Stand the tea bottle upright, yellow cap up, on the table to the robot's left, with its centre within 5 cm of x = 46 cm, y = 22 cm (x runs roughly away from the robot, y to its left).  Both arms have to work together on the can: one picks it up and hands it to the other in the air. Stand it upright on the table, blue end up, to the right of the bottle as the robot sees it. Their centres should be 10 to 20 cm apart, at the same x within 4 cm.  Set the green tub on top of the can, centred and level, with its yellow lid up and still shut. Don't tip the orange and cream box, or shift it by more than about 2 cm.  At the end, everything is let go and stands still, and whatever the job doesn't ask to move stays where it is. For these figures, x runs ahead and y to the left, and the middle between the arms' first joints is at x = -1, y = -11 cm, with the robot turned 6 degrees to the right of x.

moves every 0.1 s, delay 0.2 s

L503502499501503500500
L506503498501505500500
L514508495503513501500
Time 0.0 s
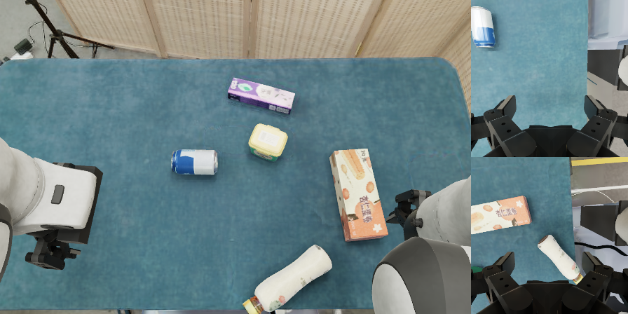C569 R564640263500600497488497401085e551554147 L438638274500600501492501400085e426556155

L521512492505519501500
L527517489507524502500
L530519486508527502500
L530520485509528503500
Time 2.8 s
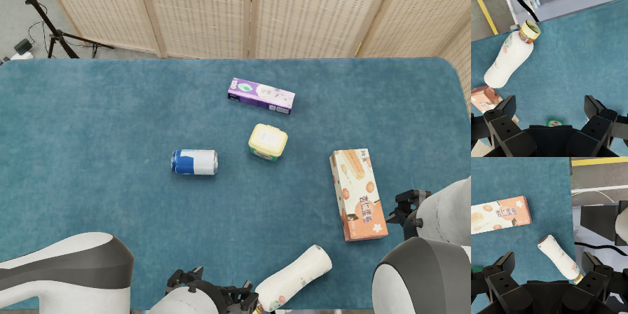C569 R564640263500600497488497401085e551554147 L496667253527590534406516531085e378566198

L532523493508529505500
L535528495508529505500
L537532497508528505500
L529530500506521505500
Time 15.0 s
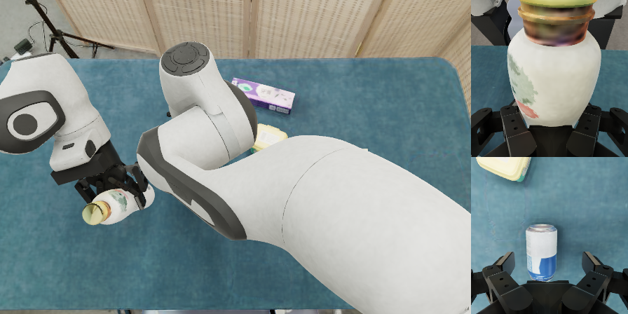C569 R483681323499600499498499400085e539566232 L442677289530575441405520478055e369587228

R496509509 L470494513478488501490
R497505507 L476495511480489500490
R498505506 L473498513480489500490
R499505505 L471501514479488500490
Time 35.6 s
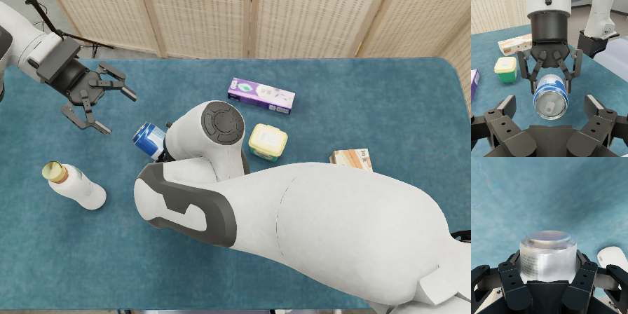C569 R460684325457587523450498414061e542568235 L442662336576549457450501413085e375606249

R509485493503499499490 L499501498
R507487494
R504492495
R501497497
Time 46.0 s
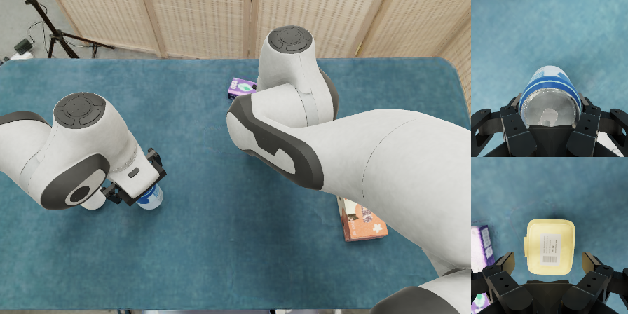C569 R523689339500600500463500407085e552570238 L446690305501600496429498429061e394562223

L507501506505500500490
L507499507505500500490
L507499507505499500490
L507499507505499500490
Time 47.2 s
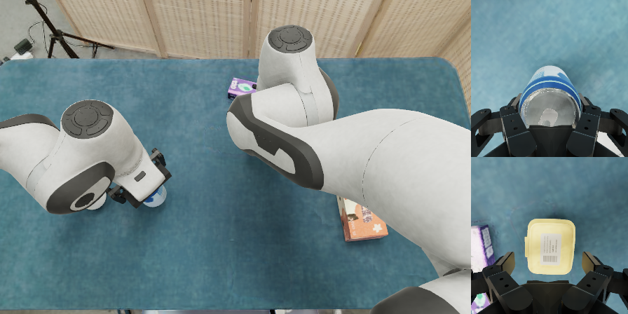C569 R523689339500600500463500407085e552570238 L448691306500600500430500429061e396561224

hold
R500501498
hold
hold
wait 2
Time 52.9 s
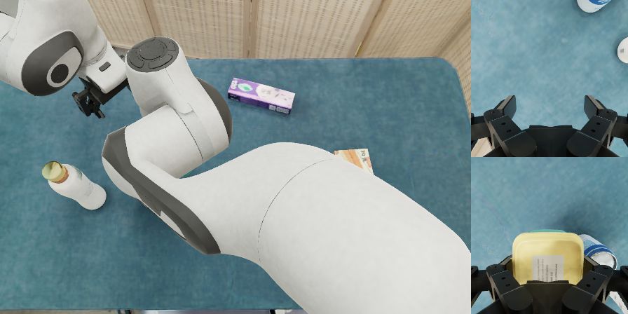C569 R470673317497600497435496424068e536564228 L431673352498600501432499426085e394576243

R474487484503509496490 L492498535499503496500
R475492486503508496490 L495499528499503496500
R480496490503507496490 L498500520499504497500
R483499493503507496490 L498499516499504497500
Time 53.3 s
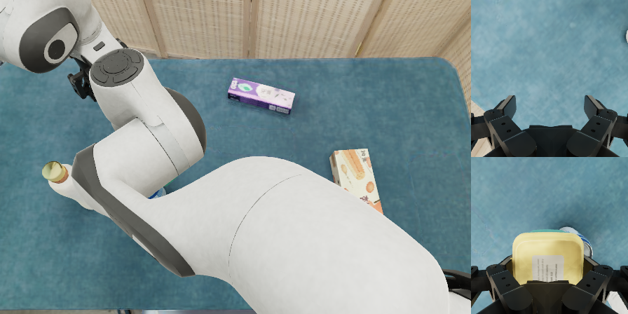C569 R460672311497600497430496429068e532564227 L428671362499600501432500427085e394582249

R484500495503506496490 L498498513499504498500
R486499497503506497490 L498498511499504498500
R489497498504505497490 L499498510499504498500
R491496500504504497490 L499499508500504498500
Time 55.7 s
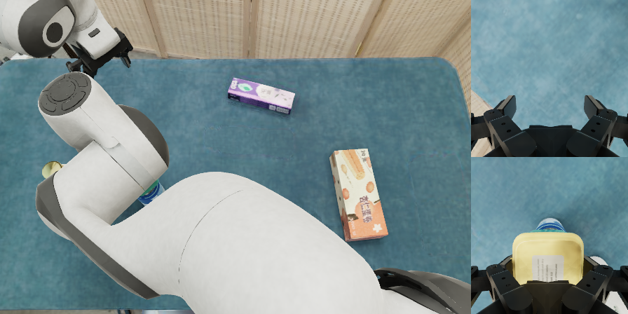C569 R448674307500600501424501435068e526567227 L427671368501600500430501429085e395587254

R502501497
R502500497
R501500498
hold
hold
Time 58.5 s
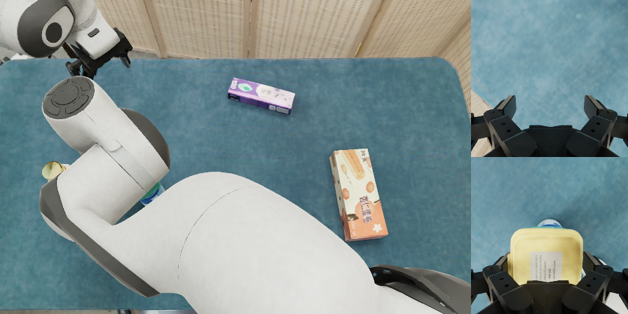C569 R448676306500600500424500435084e526568227 L427671368502600500430501429085e395587254

R500495499
R501491498
R501479498
R502467497
R504448496
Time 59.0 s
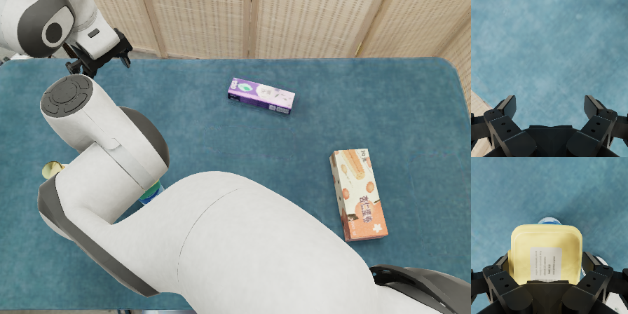C569 R447675307500600501424500435084e526567227 L427671368502600500430501429085e395587254

R505431494
R506431493
R506438491
R506461491
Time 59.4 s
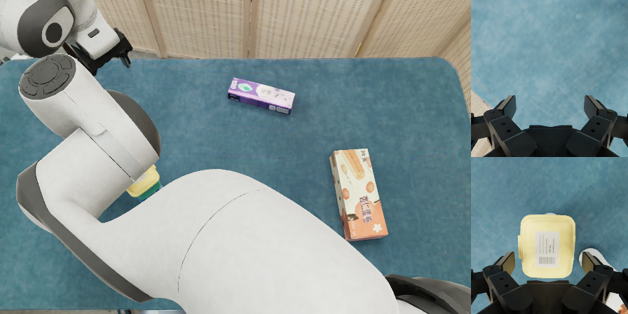C569 R447663308500600502424501435084e527565225 L427671368502600500430501429085e395587254

R506481491
R506495491497500500500
R505500492497500500500
R505501492497500500500
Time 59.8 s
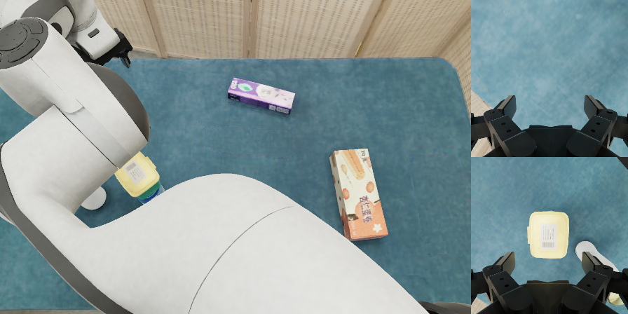C569 R447650308500600503424502435084e528562221 L427671368502600500430501429085e395587254

R505500493
R505500495
R505499497
R504498498
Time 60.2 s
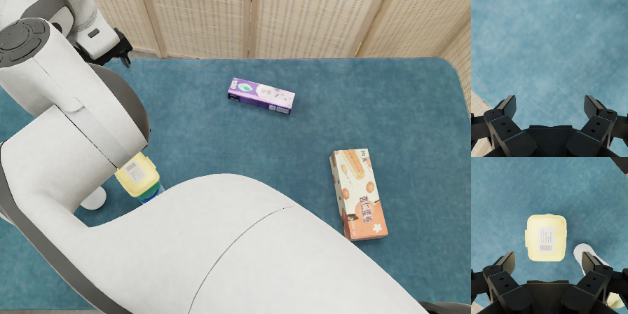C569 R447651307500600501424500435084e529562221 L427671368502600500430501429085e395587254

R503497499
R502497499
R501497499
hold
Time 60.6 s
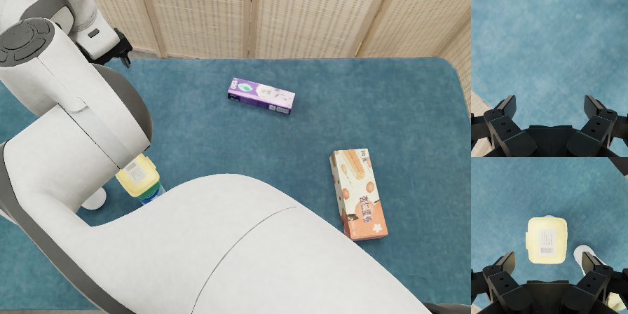C569 R448651306500600500424500435084e529562221 L427671368502600500430501429085e395587254

hold
hold
hold
hold
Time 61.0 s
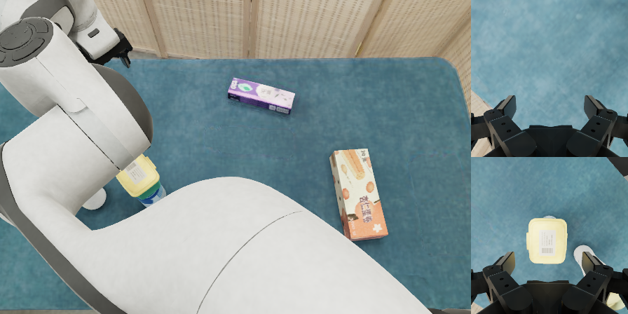C569 R448650306500600500424500435084e529561220 L427671368502600500430501429085e395587254

hold
hold
hold
hold
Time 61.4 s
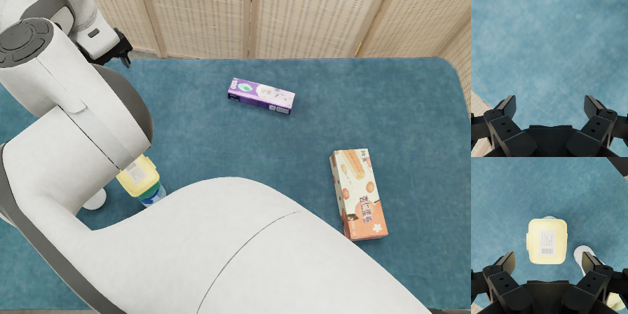C569 R448650306500600500424500435084e529561220 L427671368502600500430501429085e395587254

hold
hold
hold
hold
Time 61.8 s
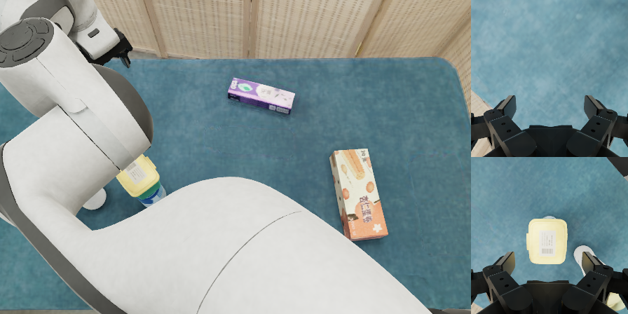C569 R448650306500600500424500435084e529561220 L427671368502600500430501429085e395587254

hold
hold
hold
hold
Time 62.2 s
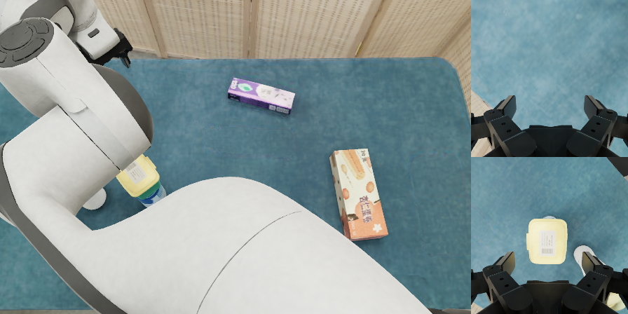C569 R448650306500600500424500435084e529561220 L427671368502600500430501429085e395587254

done
